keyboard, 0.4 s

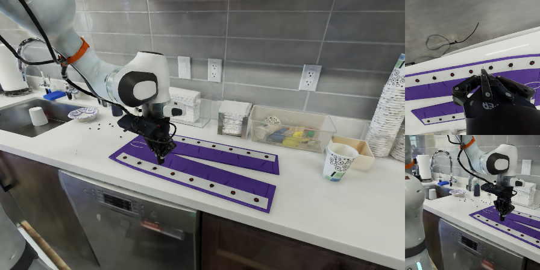R -137 421 576, -1 100 -4, -81 2 58, 1. Camera 481, 1 49 87, 100 -1 0

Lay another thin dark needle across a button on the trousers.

> d52 s24 e6 x1
